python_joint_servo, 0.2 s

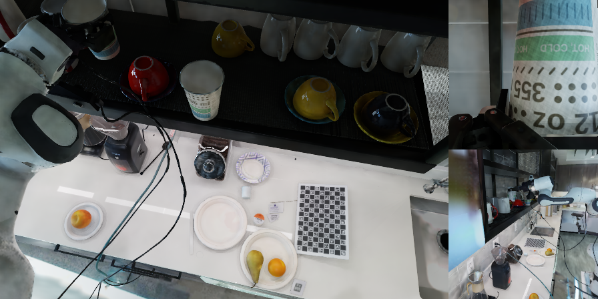R joints 96 -22 -86 -88 -56 162 35, 752 -24 815, 98 0 -20, 0 100 0, 83. Camera 321 -417 1199, 46 13 -88, 25 -97 -1
arm.servo_j([1.680, -0.382, -1.494, -1.540, -0.978, 2.833, 0.612])
arm.gripper.move(0.083)

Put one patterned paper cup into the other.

arm.servo_j([1.739, -0.406, -1.498, -1.472, -0.956, 2.762, 0.561])
